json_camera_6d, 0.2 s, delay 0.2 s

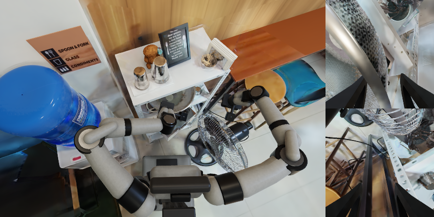R 366 -20 955, -5 21 98, -96 -26 1, 42. L 7 16 898, -9 -1 100, -26 97 -2, 43. Camera 680, 1 -36 -93
{"right": {"position": [0.366, -0.020, 0.955], "rotation": [-0.261, 0.941, -0.217, -0.964, -0.265, 0.012], "gripper": 0.042}, "left": {"position": [0.007, 0.016, 0.898], "rotation": [0.962, 0.257, 0.092, -0.257, 0.966, -0.015], "gripper": 0.043}}

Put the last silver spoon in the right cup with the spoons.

{"right": {"position": [0.366, -0.020, 0.955], "rotation": [-0.260, 0.941, -0.216, -0.964, -0.264, 0.012], "gripper": 0.043}, "left": {"position": [0.005, 0.017, 0.866], "rotation": [0.960, 0.260, 0.103, -0.260, 0.966, -0.018], "gripper": 0.044}}
